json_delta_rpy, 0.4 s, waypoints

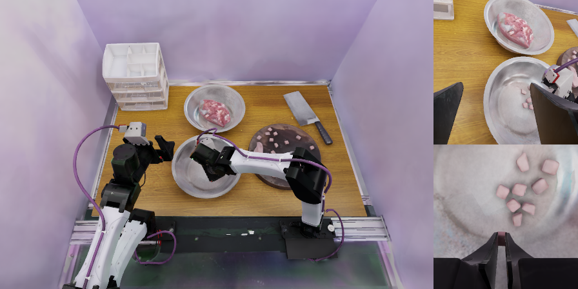R 208 55 60, 39 21 -90, 49 -87 1, 8. L 250 236 247, 93 -25 -25, -17 -94 30, 86. Camera -169 45 965, 50 -1 -87, -1 -100 0

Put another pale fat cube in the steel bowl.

{"right": {"position": {"x": -4.7, "y": 5.2, "z": -2.9}, "rotation": {"roll": 0.4, "pitch": -0.4, "yaw": 1.7}, "grip": 0.00}, "left": {"position": {"x": 0.0, "y": -0.1, "z": 0.4}, "rotation": {"roll": 0.0, "pitch": -0.1, "yaw": 0.0}}}
